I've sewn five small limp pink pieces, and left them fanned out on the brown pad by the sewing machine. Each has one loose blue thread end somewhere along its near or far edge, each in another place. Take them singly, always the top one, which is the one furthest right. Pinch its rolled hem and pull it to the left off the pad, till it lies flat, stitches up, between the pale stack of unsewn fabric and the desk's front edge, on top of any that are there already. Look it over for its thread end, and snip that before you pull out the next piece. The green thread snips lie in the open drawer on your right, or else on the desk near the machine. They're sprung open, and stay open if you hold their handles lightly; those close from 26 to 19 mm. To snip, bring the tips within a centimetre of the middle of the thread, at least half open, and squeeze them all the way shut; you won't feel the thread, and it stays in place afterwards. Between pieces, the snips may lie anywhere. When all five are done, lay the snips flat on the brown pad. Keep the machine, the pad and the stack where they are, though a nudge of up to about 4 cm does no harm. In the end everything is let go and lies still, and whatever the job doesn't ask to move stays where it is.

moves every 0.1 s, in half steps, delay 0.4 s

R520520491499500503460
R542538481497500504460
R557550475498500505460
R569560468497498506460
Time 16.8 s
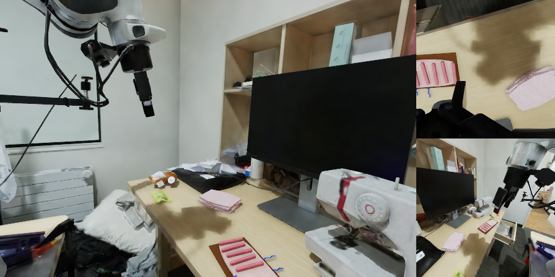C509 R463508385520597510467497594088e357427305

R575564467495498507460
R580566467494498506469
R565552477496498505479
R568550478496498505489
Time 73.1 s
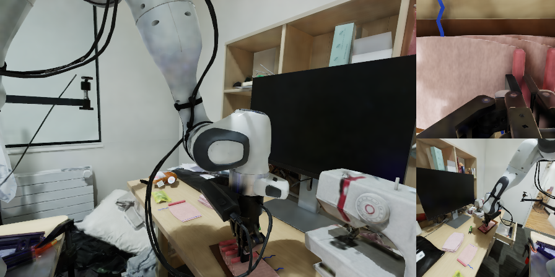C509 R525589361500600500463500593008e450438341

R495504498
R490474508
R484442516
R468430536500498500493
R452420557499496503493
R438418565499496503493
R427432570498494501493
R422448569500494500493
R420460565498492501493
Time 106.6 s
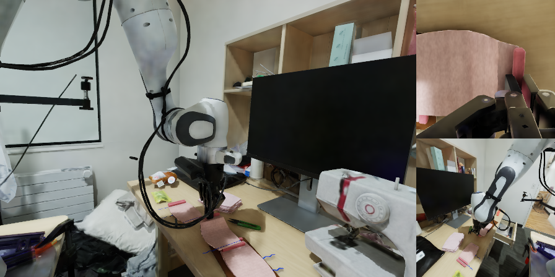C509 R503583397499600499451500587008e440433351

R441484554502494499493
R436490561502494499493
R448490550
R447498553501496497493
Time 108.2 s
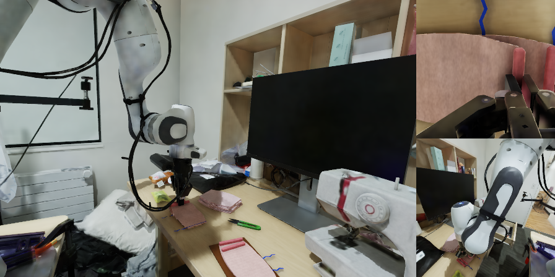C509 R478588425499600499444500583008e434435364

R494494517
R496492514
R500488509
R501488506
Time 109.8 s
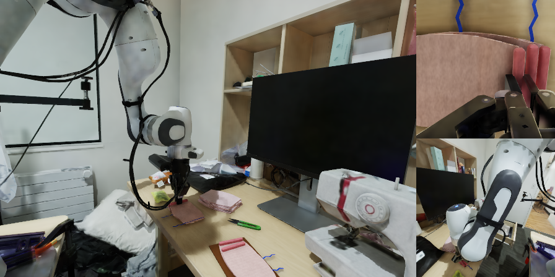C509 R476588430500600500444500583008e434437366

hold
hold
hold
hold
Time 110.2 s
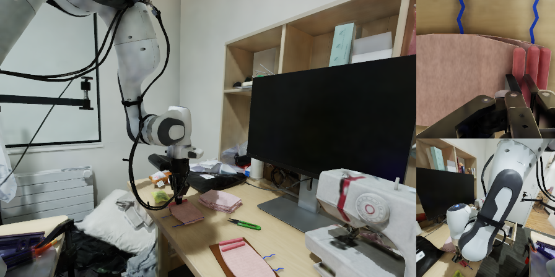C509 R476588429500600500444500583008e433436366

hold
R500500500500500500514
R500500500500500500511
R500500500500500500510
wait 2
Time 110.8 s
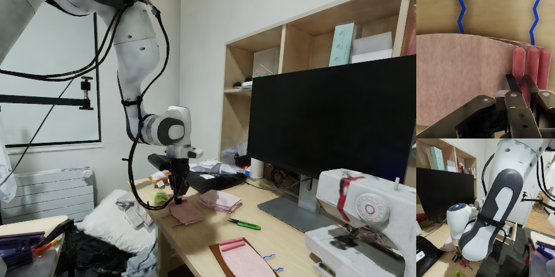C509 R475588429500600500444500583008e433436366

hold
hold
hold
hold
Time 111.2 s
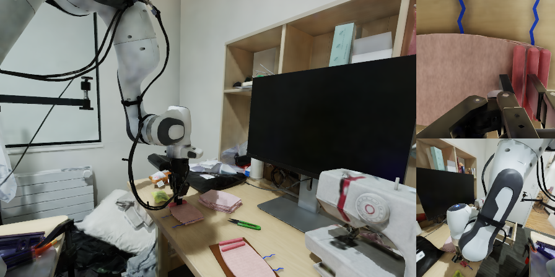C509 R475588429500600500444500583019e433436366

hold
R514476492500502500500
R529454486500506500500
R546454476500520500522
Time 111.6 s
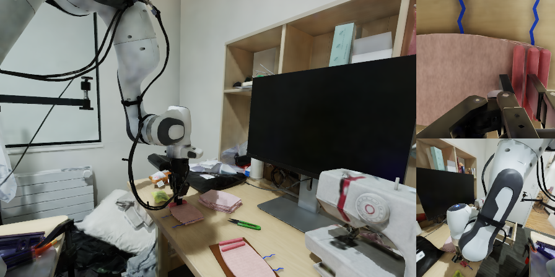C509 R475588429500600500444500583019e433436366

R561464470501534502522
R572482464501542502519
R580498462501546502510
R564506476502536503500
R569508480502536503500
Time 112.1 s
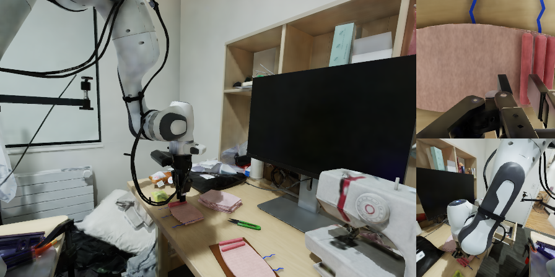C509 R480584427501600499448501586026e432434364

R574512481502540503500
R565514489500532504500
R572520485500534504500
R580522483502538503500
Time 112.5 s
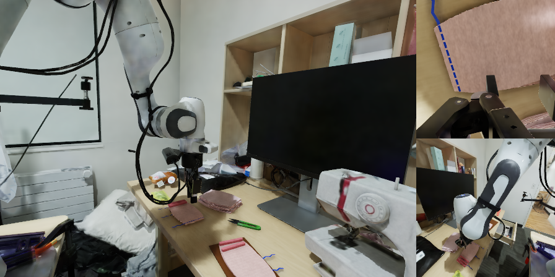C509 R490581420502600499467501594041e433433361

R568524490502532503500
R576524485502534503500
R582524482502538503500
R569524489502532503500
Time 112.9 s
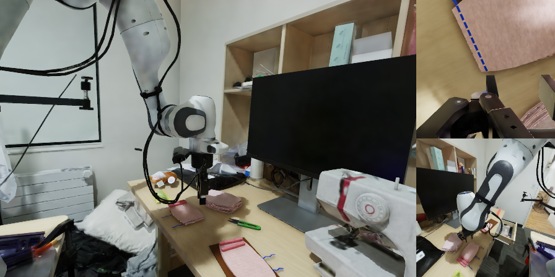C509 R499580416501600499484501599041e435434360

R576524485502536503500
R582526482500540504500
R571524488500532504500
R578526484502534503500
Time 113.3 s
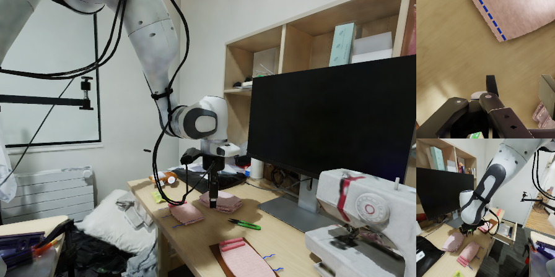C509 R509580411502600499501501600041e439436360

R582526482502536503500
R570526486503532505500
R568532487502532503500
R561538491502532503500
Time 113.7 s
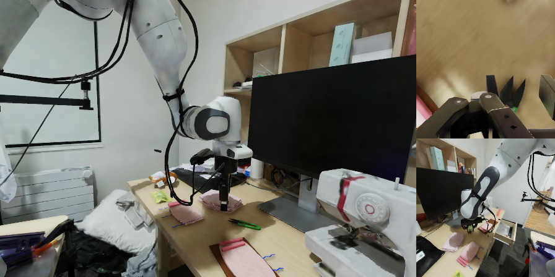C509 R519580406502600499521501598041e442439360

R551538497502526503500
R538546502502516503500
R528550505502508503500
R524552505502506503500
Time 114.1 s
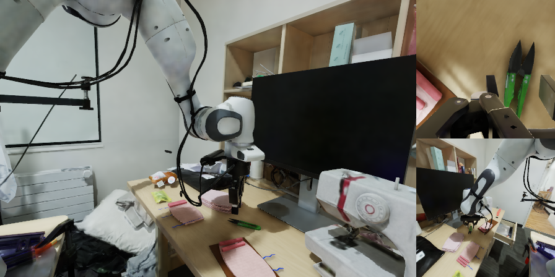C509 R528581402501600499537500593041e446442360

R522550506
R522546506
R522544506
R522540506
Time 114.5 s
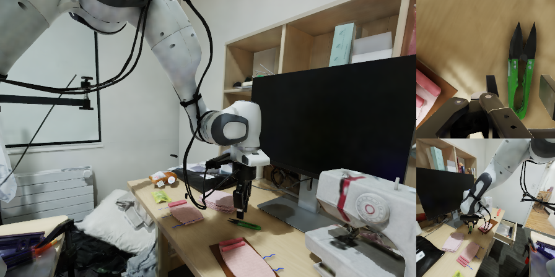C509 R531584401501600499542501591041e448445361

R521538509
R521538509
R519534510
R518530508
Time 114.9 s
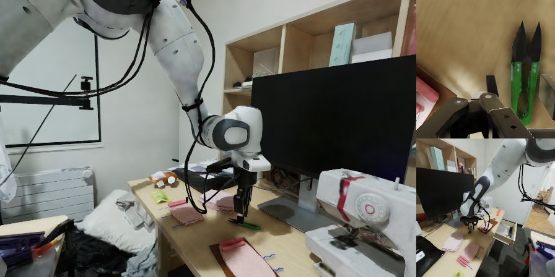C509 R531587401500600498543502590041e450447362

R518526508
R518524508
R518524508
R518524508
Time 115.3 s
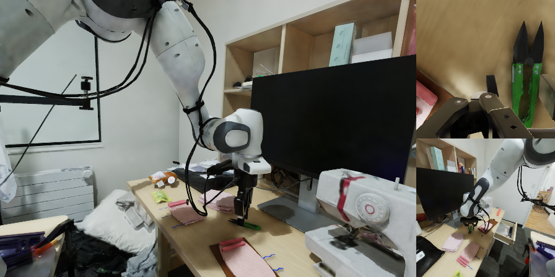C509 R532589401500600498543502590041e450449362

R516524507
R511518508
R507510508
R503502505
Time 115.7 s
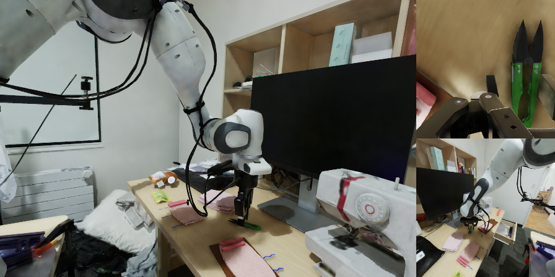C509 R532589401500600498544502590041e451449362

R499496503
R498496501
R497496499
R496498497
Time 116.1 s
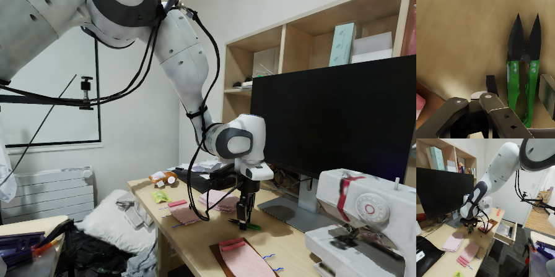C509 R534593402500600500544500590041e453452363

R496498497
R496498497
R496498497
R496498497
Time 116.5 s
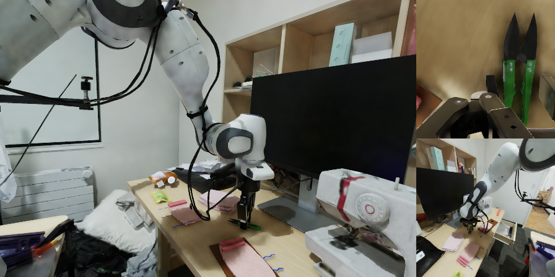C509 R534592402500600500544500590041e453452363

R496498497
R496498497
R496498497
R496498497
R496498497
R496498497
R496498497
R496498497500500500482
R496496497500500500482
R497496499500500500485
R498498497500500500495
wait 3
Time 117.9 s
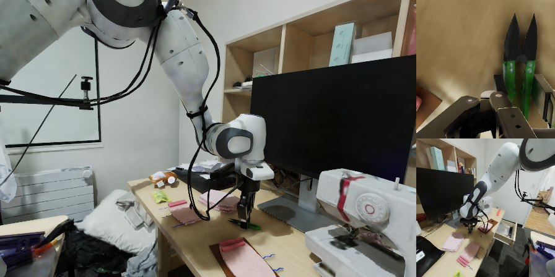C509 R534592402500600500544500590023e453452363

hold
hold
hold
hold
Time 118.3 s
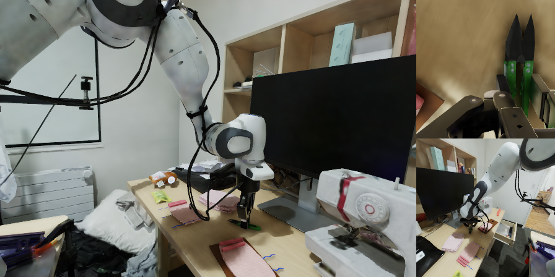C509 R534592402500600500544500590023e453452362

R490468499499504498500
R480438493498508497500
R454430482494516494500
R432432472492522490500
R420444467490524490500
R410466461489524488500
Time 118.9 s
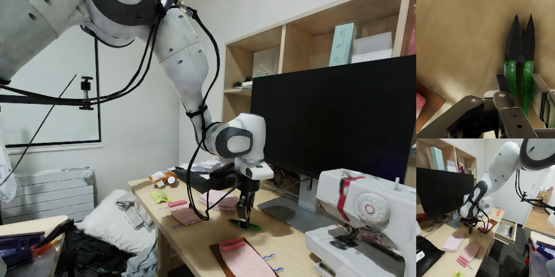C509 R533590402500600500544500590023e451449362

R408480458489524488500
R406490454488524486500
R429494464491518489500
R430492466491518489500
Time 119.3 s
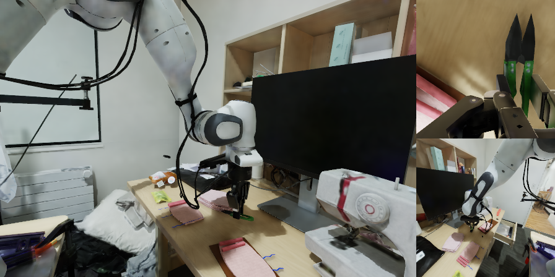C509 R526582399503600498552500586023e444441361

R430490466493520488500
R423490461492522486500
R439488472494518490500
R436492476493518488500
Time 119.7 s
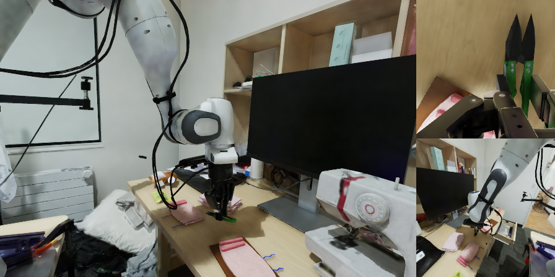C509 R511582393507599492561502579023e434434361

R442492478493520488500
R444496478493520488500
R455496484496518489500
R469504494497512490500
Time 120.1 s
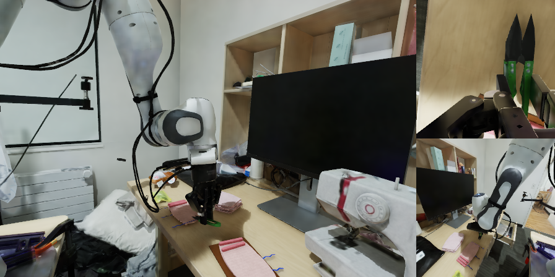C509 R502582388510599488567502574023e429431361

R483510503500506491500
R495514507501504493500
R502516508499502494500
R507516508
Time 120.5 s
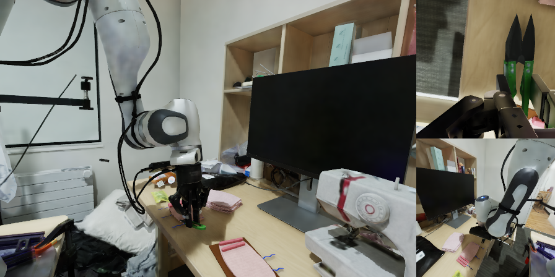C509 R491583384512598483574502567023e423428362

R509520511
R507522512499502494500
R510520513
R511520512
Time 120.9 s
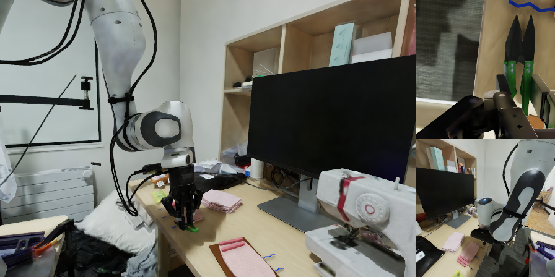C509 R488584384512598484575501567023e422428362

R515520510
R516516512
R516514512
R516512512
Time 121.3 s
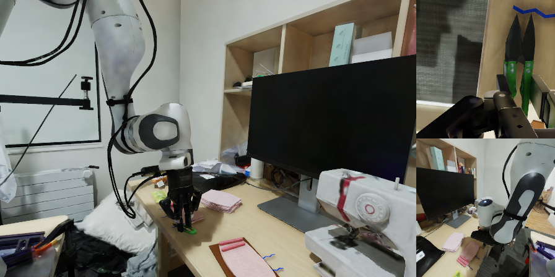C509 R487586384513598484575501566023e422429363

R516510512
R518508511
R516508512
R515506510
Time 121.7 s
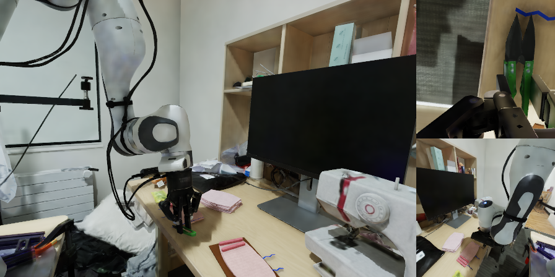C509 R487587384513598484575501566023e422430364

R511504508
R507502505
hold
hold
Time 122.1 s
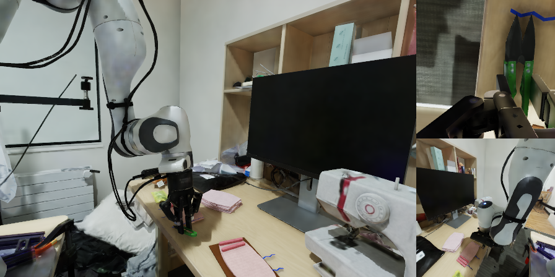C509 R488588384514598484575500566023e423430365

R499498498
R498496497
R498496497
R498496497
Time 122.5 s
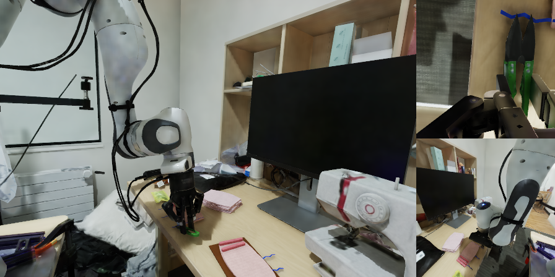C509 R489588386515597483575500566023e423431367

R498496497
R498496497
R498496497
R498496497
R498498497
R496498497
R497498499
R497498499
R497498499
R497498499
R497498499501500502478
R497498499501500502478
R497498499500498500481
R497498499500498500484
R499498498498498501484
R500498500500500500484
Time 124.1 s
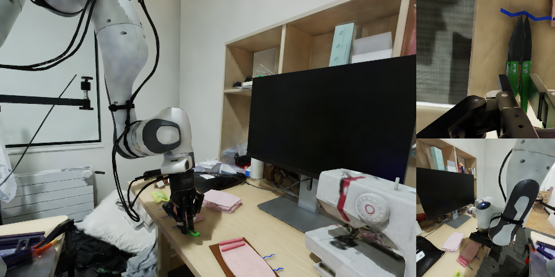C509 R489588385515597483575500566019e423431367

hold
hold
hold
hold
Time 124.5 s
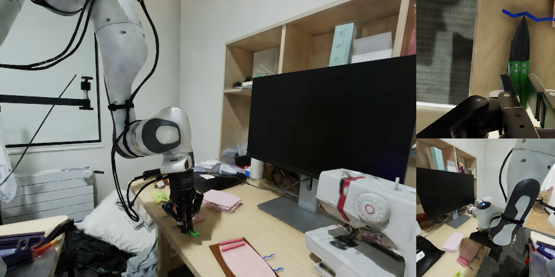C509 R489588385515597483575500566017e423431366

R515476489499498503490
R530450483499496503490
R555452497504486507490
R579460515508478510490
R581478526510478510490
R585496537509478511490
R585510546509478511490
R589522553508478514490
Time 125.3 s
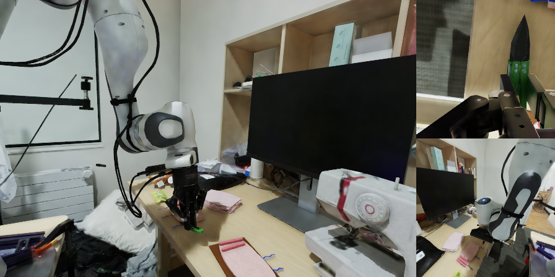C509 R493583384514598484572501569017e424429362

R571530545506484510490
R574536546506484510490
R578540550506482510490
R589540556508478514490
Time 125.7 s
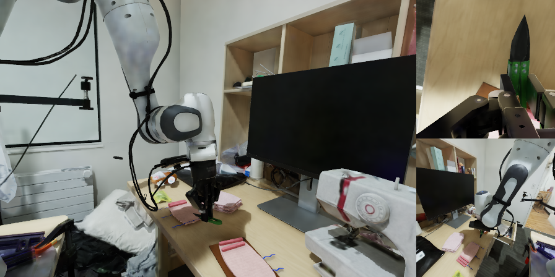C509 R506578387510599492562500578017e430429357

R573538549506484510490
R575544548507484512490
R568548547507484512490
R566548548507484512490
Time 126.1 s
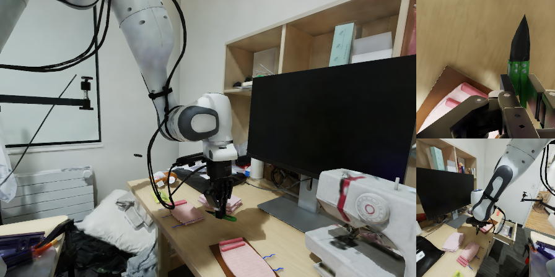C509 R515579391507600494555501583017e435433357

R557546544508488510490
R547552538507494508490
R535556533506498506490
R526558531504500507490
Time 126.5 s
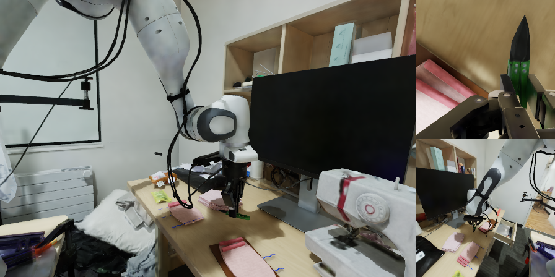C509 R526580396503600497546501589017e443439358

R521554529503502505490
R520550528503502505490
R517548527505502504490
R516546525505502504490
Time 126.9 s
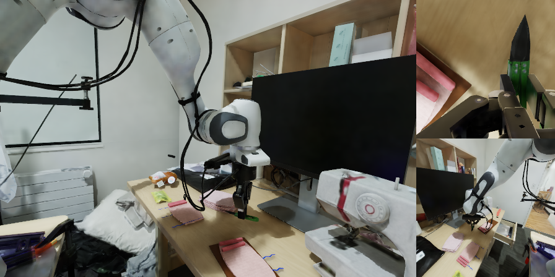C509 R531583398502600498542501591017e448443359

R514542524505502504490
R510540522505502504490
R507540521505502504490
R505538520505502504490
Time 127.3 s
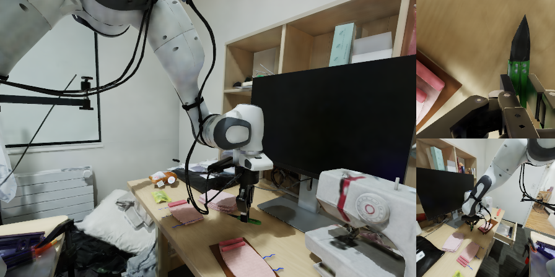C509 R533586399502600498542501591017e450447360

R504534519505502504490
R504532519505504504490
R504530519505504504490
R502530520505502504490
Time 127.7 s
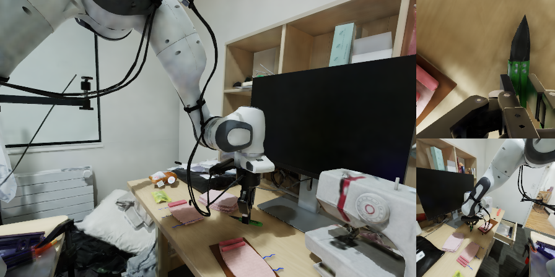C509 R534587399502600498542501591017e451448361

R502528515
R503522510
R503512505
hold
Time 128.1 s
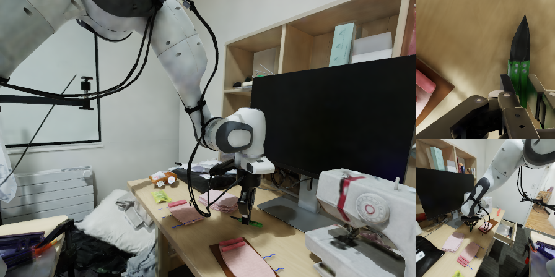C509 R534588400501600499543501590017e451449361

hold
R496496497
R496496497
R496496497
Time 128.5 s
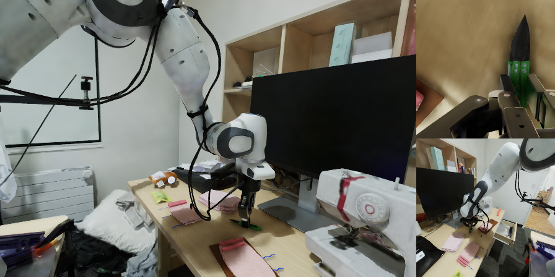C509 R535592402500600500543500590017e453452362

R496496497
R496496497
R496496497
R496496497
R496496497
R496496497
R496496497
R496496497
R497496499
R497496499
R497496499
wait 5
